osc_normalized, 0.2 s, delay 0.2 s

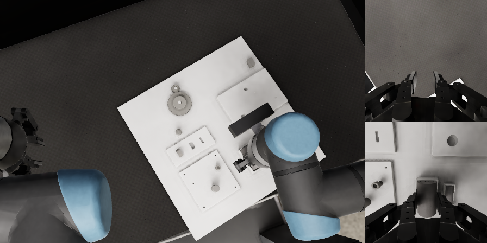R 339 -144 47, -1 0 -100, 22 -98 0, 31. L 469 280 224, 0 0 -100, 93 -37 0, 28. Camera 317 44 833, 19 -7 -98, -32 -95 0

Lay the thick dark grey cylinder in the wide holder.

[0.000, 0.000, -0.003, 0.000, 0.000, 0.000, 0.00, 0.000, 0.000, 0.000, 0.000, 0.000, 0.000, 0.35]
